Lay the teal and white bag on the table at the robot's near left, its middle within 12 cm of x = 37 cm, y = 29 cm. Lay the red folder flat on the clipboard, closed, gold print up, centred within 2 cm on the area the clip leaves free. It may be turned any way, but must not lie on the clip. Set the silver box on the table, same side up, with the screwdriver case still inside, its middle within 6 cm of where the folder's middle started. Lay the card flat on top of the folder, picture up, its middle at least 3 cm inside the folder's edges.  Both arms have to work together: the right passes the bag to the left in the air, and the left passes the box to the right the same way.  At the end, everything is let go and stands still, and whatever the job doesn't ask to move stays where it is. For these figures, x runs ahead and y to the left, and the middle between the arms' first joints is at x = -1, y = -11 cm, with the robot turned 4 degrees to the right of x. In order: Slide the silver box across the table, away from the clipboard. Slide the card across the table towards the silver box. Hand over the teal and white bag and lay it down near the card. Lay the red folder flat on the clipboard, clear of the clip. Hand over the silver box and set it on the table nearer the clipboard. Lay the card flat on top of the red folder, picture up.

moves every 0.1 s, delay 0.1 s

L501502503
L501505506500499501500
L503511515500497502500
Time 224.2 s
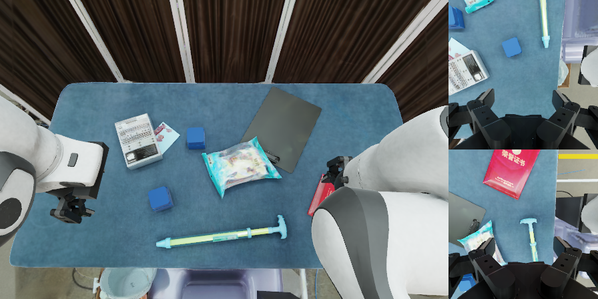C568 R556631272500600500499500400085e552547155 L430632279500600497497497400085e426546162

L505518524500496503500
L507525534499494504500
L507530540499493505500
L507533544498493505500
L506534546498493506500
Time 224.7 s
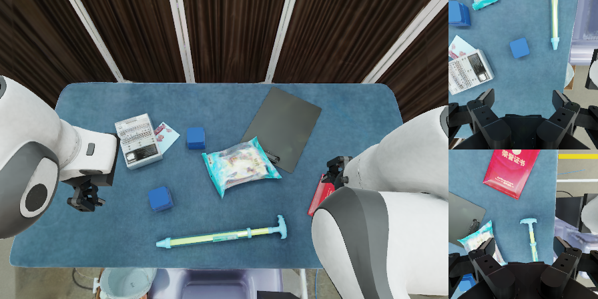C568 R556631272500600500499500400085e552547155 L432638286498600498502498400085e428542172

L505534547498493506500
L505534548499492506500
L505534548499492506500
L505534547499492506500
L505534547499492506500
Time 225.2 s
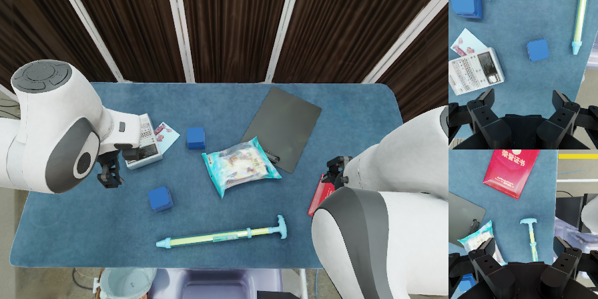C568 R556631272500600500499500400085e552547155 L435649300493600496510497401085e430539193

L506534548499492505500
L506534548499493505500
L506534548500493505500
L506535548500493505500
L507535548500492505500
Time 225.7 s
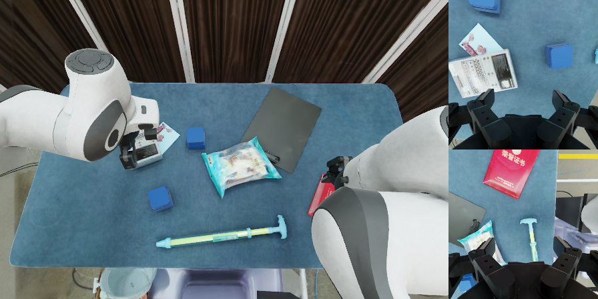C568 R556631272500600500499500400085e552547155 L437659315487599494518497402085e431540214

L508535548500492505500
L509535549500492505500
L510536549500493505500
L510536548500493506500
L510536547500493506500
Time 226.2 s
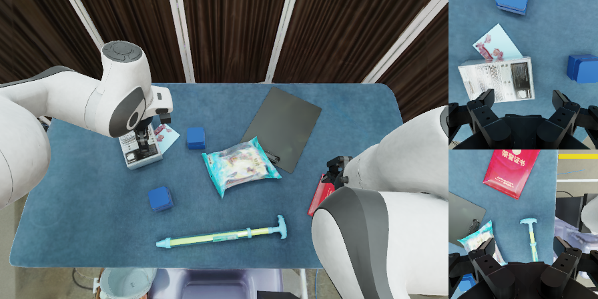C568 R556631272500600500499500400085e552547155 L439670329483598493527498404085e432547233

L509535546499493506500
L505527535499494505500
L503524531499494505500
L501520527499495505500
L501517525499495505500
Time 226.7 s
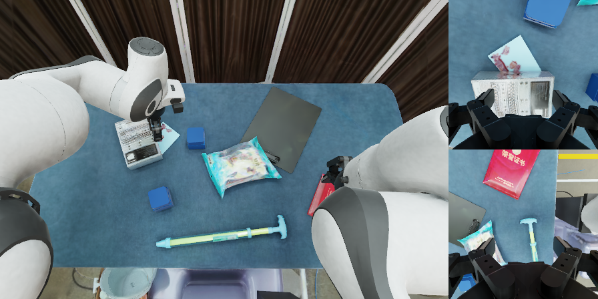C568 R556631272500600500499500400085e552547155 L442680342480598492533499406085e434556247

L501515522499496504500
L501514519499496504500
L500513516499497504500
L500512514499497504500
L500510513499498504500
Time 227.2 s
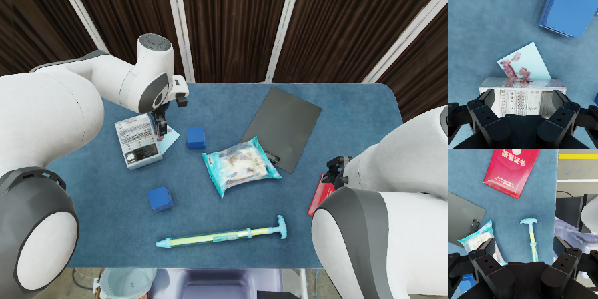C568 R556631272500600500499500400085e552547155 L443684348478597490537499407085e435562254

L500510512500498504500
L499508510500498504500
L499508509500498504500
L498508508499498504500
L498506506499498503500
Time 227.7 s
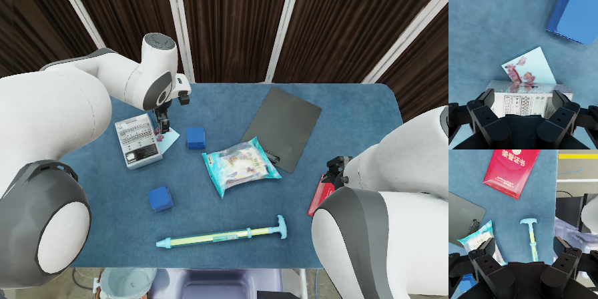C568 R556631272500600500499500400085e552547155 L444686351477597490538500408085e436565256

L498505505499499503500
L498504503500499503500
L498504502
L497503501
L497503501
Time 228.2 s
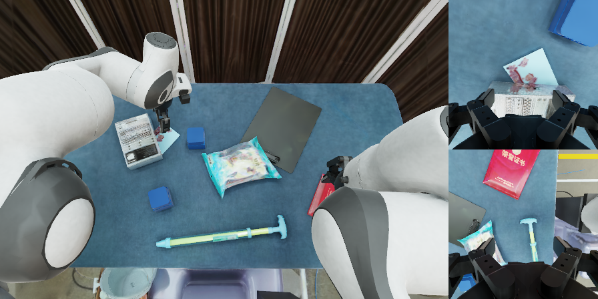C568 R556631272500600500499500400085e552547155 L444687352477597490539500408085e436566258

L498503501
L499503501
L500502501
hold
hold
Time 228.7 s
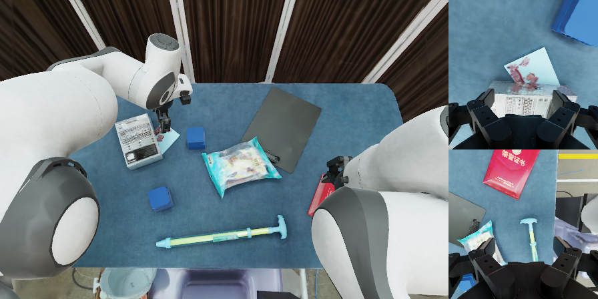C568 R556631272500600500499500400085e552547155 L444688352474596490539500408085e437567258

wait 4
L500503499500500498500
L500507499501500496500
L501517499503500492500
L501528500505500487500
L501538498506500482500
L501544495506501479500
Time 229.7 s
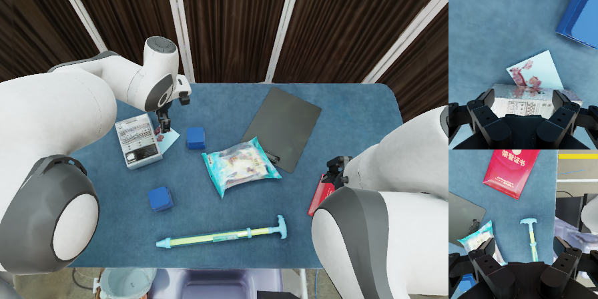C568 R556631272500600500499500400085e552547155 L443691354478597492540502408085e435568259

L497539493506501480500
L494531491506501482500
L488517489505501487500
L483506486504501491500
L476498484503501494500
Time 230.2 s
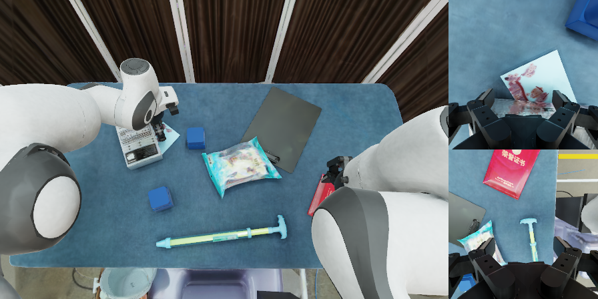C568 R556631272500600500499500400085e552547155 L439705352495600497540500409085e428571262

L471495480502501495500
L464493476502502496500
L459492473502502496500
L456492471502501496500
L456492471502501496500
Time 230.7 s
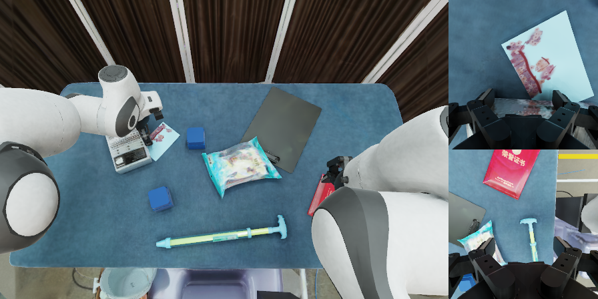C568 R556631272500600500499500400085e552547155 L427706348497600498540499408085e422569260

L456492471502500497500
L457492472502499497500
L458493475502495498500
L458493477503491498500
L457494479503486498500
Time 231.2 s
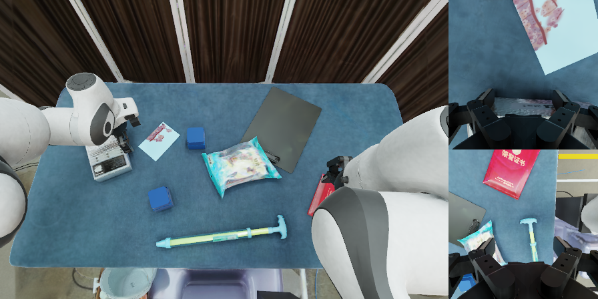C568 R556631272500600500499500400085e552547155 L410705341498600497543498410085e416565256

L457494481503482498500
L457494480503479498500
L458494479503477498500
L460494476503476499500
L461494474503475499500
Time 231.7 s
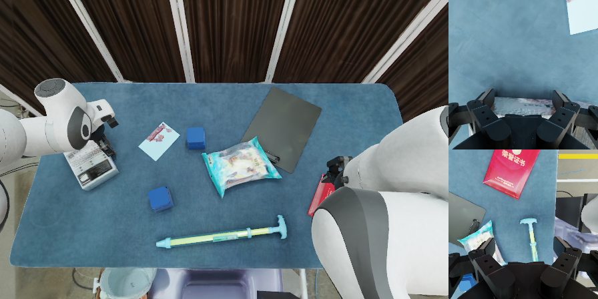C568 R556631272500600500499500400085e552547155 L393705337499600498562499422085e411564254

L463494471503475499500
L464494469503475499500
L466494466503475499500
L467494464503475499500
L469494461503474499500
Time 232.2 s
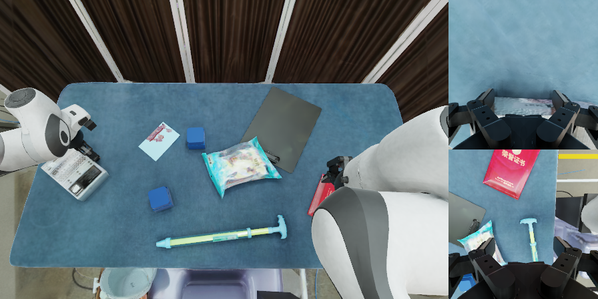C568 R556631272500600500499500400085e552547155 L379705330499600498581499441085e408563252

L471494459503474499500
L474494457503474499500
L476494455503475499500
L479494453503475500500
L481494452503475500500
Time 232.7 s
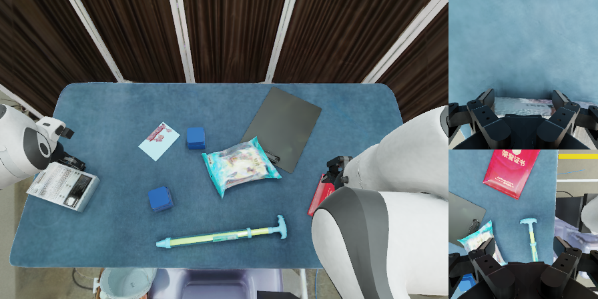C568 R556631272500600500499500400085e552547155 L367705318500600498595499468085e406561248

L485493450503477500500
L489493449503479500500
L494493446503484500500
L498493444503488500500
L502493443503493500500
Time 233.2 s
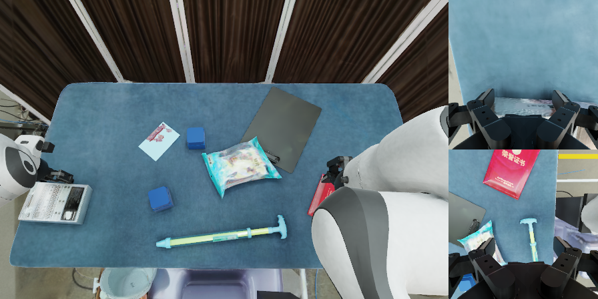C568 R556631272500600500499500400085e552547155 L359705301500600498600500495085e404557243

L504493442503495500500
L505493441503498500500
L505493441
L505492441
L505492441
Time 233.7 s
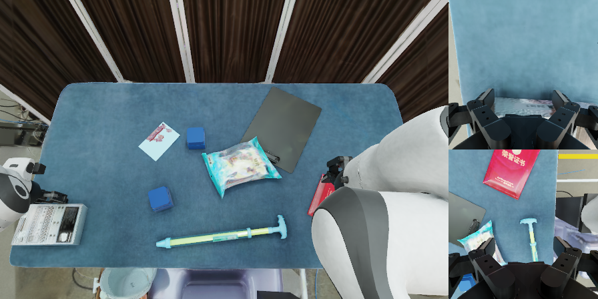C568 R556631272500600500499500400085e552547155 L358706284500600498600500500085e404553236

L505492443
L505492445
L505492451
L505492456
L505493464
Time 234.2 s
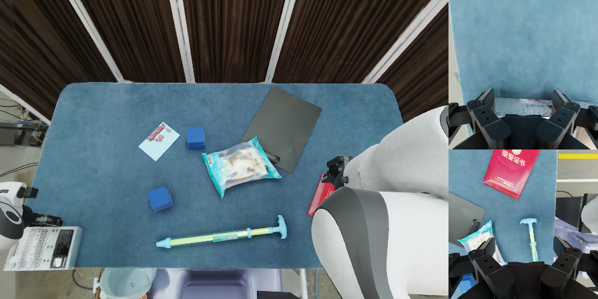C568 R556631272500600500499500400085e552547155 L358705267501600498600499500085e404549229

L505493471
L505489480
L506484487
L507473495
L510463501
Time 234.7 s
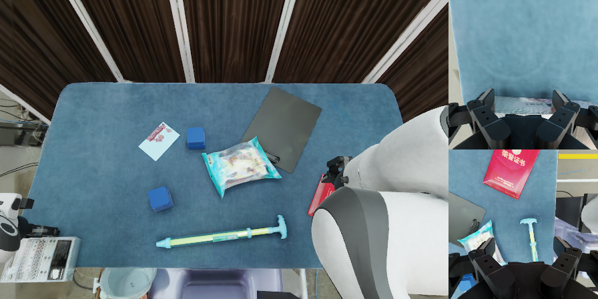C568 R556631272500600500499500400085e552547155 L358704260501600498600499500085e405547224

L512459504
L514459505
L513469501
L512481497
L511490493
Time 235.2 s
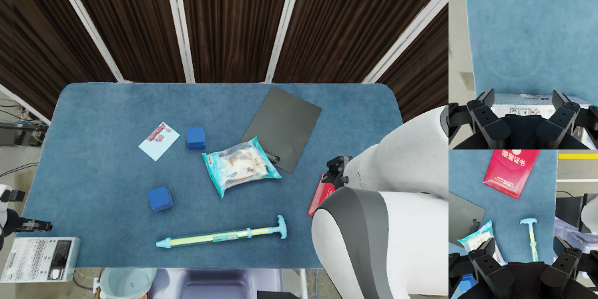C568 R556631272500600500499500400085e552547155 L359693264500600499600500499085e411542216

L510496492
L509498492
L508498493
L507497495
L505496497
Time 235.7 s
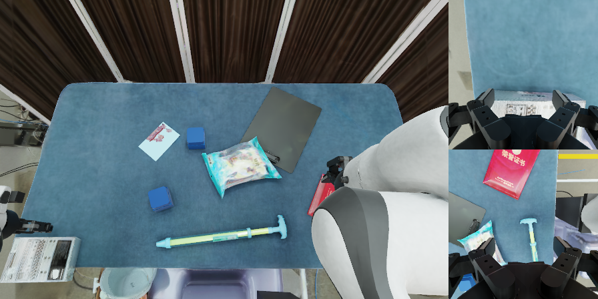C568 R556631272500600500499500400085e552547155 L360692263500600499600500499085e412542214

L502497499
L500498500
hold
L498501501
L498502501
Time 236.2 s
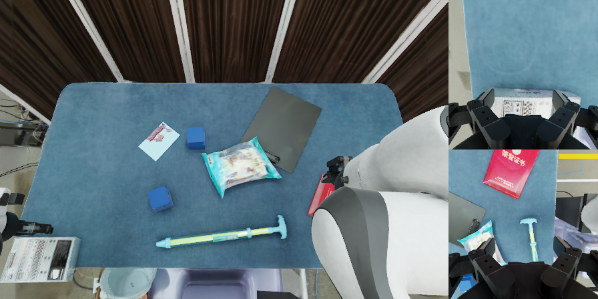C568 R556631272500600500499500400085e552547155 L362691262500600500600500500085e414541211

L498502501
L498502501
L498502501
L499502501
L499502501
L499502501
L499502500
L499502500
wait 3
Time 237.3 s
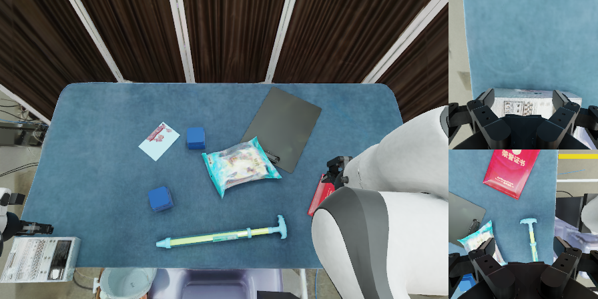C568 R556631272500600500499500400085e552547155 L361691262500600501600500500085e413541211

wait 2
R498502501500501500500 L502500504500499499500
R497503501500502501500 L505500507
R492508503499506502500 L514500515500498496500
R487512504499510504500 L522500521501496495500
R482518506498513505500 L531500528501495492500
R478523508498514505500 L537501532501494491500
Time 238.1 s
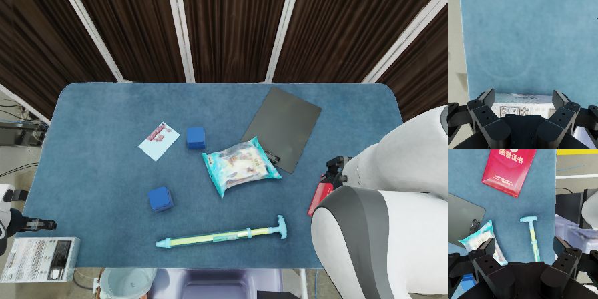C568 R554632272498600500493500400085e552546156 L364691266501600502600499501085e414541213

R477527509497515506494 L539500534501494490494
R476528509497516506494 L540500535501493490494
R476528509497517506494 L540500535501493489494
R476527509497517506500 L539500535501493489500
R476526509497517506500 L539500535501493489500
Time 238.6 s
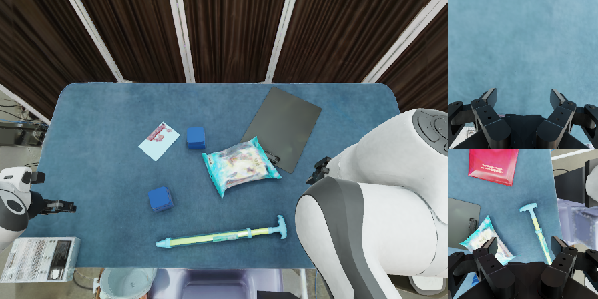C568 R547639275491600498475496403077e552544161 L377691278510599505599490507078e416542217

R476526509497516506500 L539500536501493489500
R476526509497516506500 L540500536501493489500
R476527509497517506500 L541500536501494489500
R476527509497517506494 L541500536501494489494
R476527509497517505494 L541500537501494488494
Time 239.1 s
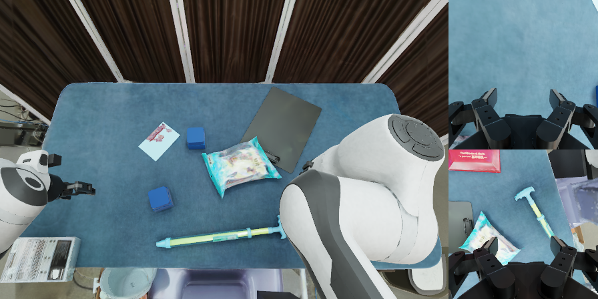C568 R539645277483599498459491409077e552542167 L389691289518598508597481513077e417543221

R476527508497516505495 L541500537502493488494
R476527508497516505500 L541500538502493488500
R476527508498517506500 L542500538502493489500
R476527508498517506500 L542499538501494489500
R477527508497517506495 L542499538501494488500
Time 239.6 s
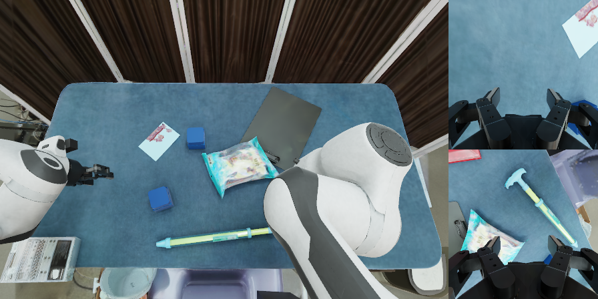C568 R530653281475597499441484421070e551540175 L403692303528595512593470520069e418545228

R477527507497517505495 L542498539502494488500
R477527508497517505495 L542498539502494488494
R477527508497516505500 L542498539502494488494
R477527507497516505500 L543498539502494488494
R478527507497517505500 L543498539502493488500
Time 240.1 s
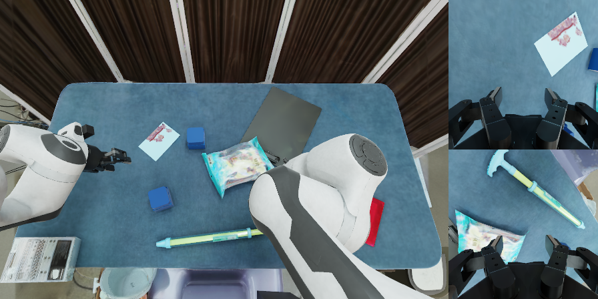C568 R522660283467594503428477434063e551539182 L417692315537592516588460525063e419548235

R478527507497517505500 L543498540502493488500
R479528507497517505500 L543498540502494488500
R479528507497516505495 L543497540502494488500
R479528507496516505495 L543497541503494488500
R479528508496516505494 L543497541503494488494
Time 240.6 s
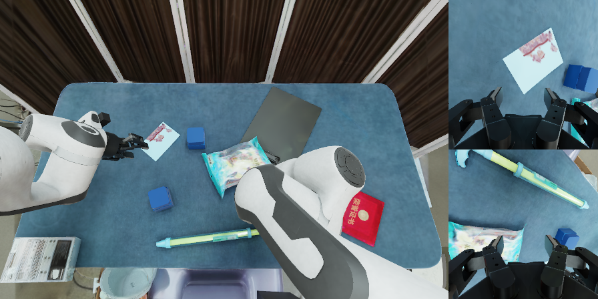C568 R515668286460592507419469450059e550538191 L430692328544587521582451530062e420552241

R478527509497517504500 L543496541503494488494
R477527511497517504500 L542496541503494488494
R478526512497515504500 L540496540503494488500
R483521510498511503500 L531496532502495490500
R486520511498509502500 L527496529502495491500
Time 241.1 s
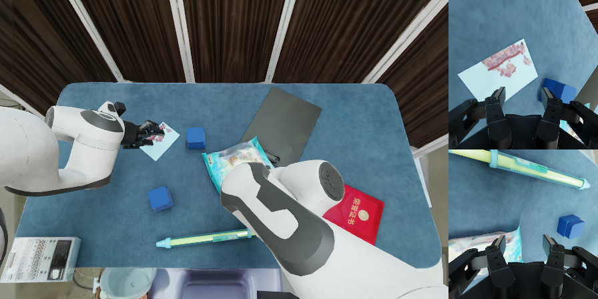C568 R507675287456589512413461469055e548539200 L443693340552582526574442534054e421557248

R489518510499508502500 L524495526502496492500
R489516510499507502500 L523494524502496493500
R490515508500506501500 L522494522502496493500
R493513507500504500500 L518494518502497494500
R494512506500503500495 L515494516502497495500
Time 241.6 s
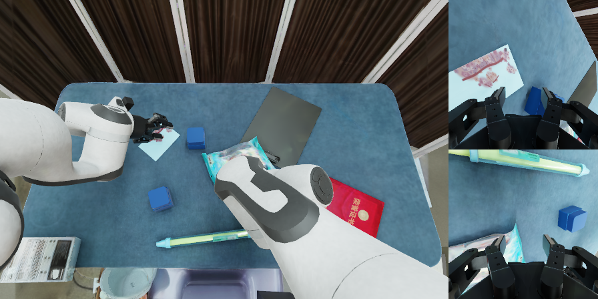C568 R503679289454587515412457479055e545540206 L450693346555578529570438536054e422560252

R495511506500503500495 L513494515502497495500
R495511506 L513493515502497496500
R495511505500503499500 L514493515502497496500
R494511505500503499500 L514493515502497496500
R494510505 L513493514502498496500
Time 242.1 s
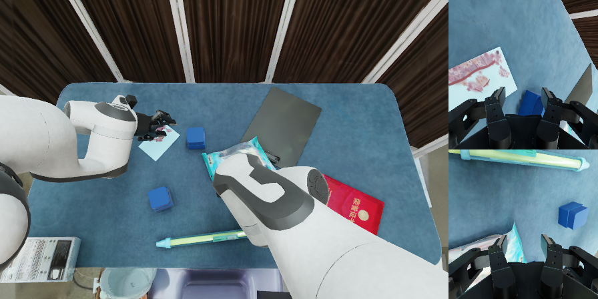C568 R502680290453587516412456482050e544541209 L452693349557577530568436537054e422562254

R495510504 L511493512502498496500
R497509504 L509493511502498497500
R498508504 L507493509502498497500
R499507504 L507493508502498497500
R499507503 L506493508502498497500
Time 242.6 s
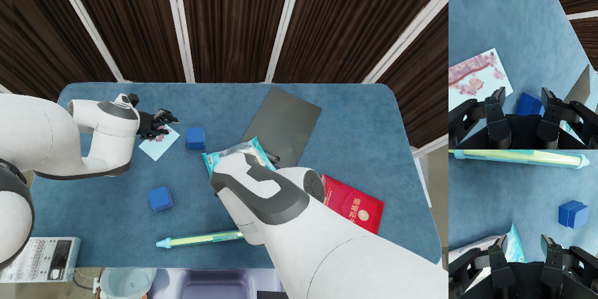C568 R501681290453587517412455484050e544541211 L454694351557576530567435537054e422563254

R499506503 L506492508502498497500
R499505502 L505493506
R499503501 L503495504
L501498502
hold
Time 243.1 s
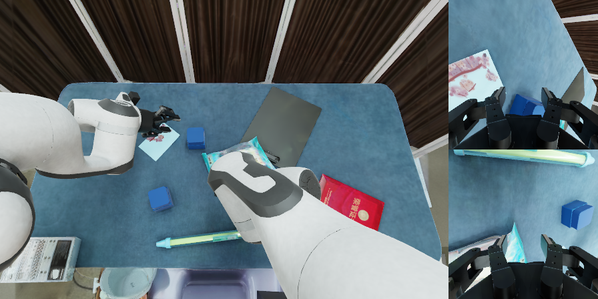C568 R501683291454587517411457484050e543542213 L456692353558574533564433538054e422563254

R501498500
R501498500
R501498499
R501498499
R501498499
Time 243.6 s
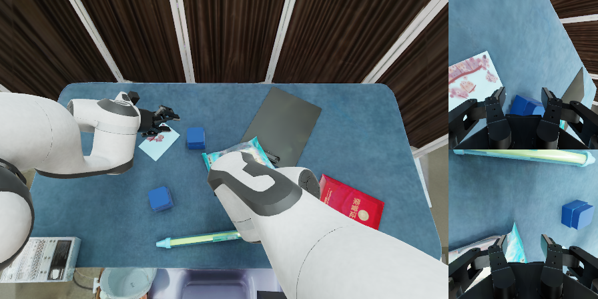C568 R501683291454587517411457484050e543542213 L455692353558574533564433537054e422563254

R501498499
R501498499
R501498499
R501498499
R501498499
R501498499
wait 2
R501500498
R501501498
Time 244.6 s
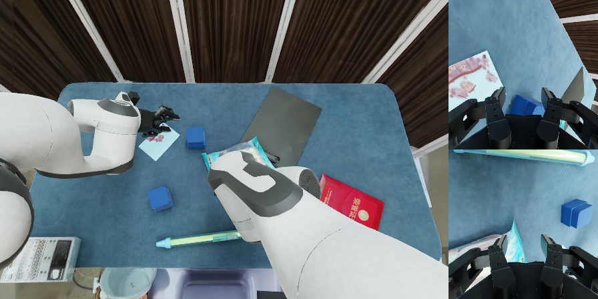C568 R501683292454587517411457483050e543542213 L455692353558574533564433537054e422563255

R501501498
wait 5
R499503500498500501500 L500502499
R498506500497499500500 L500505499
R496516499493497500500 L501514499
R494525499490496499500 L501521499
R492536499486494499500 L501528500
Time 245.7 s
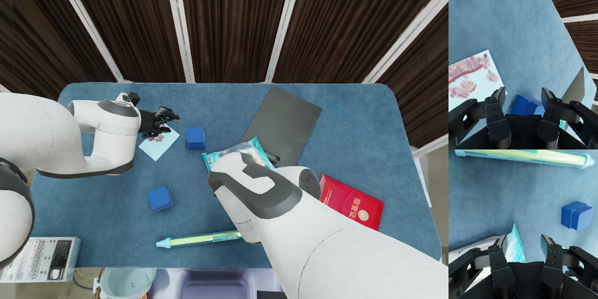C568 R501684290454588515411457483050e543542214 L456693352559574533564433537054e422563255

R491544502483493498500 L500532502
R489546506483494498500 L498528504
R489547510484495498500 L496524505
R489540512488496499500 L490515503
R490534512491497500500 L484512499
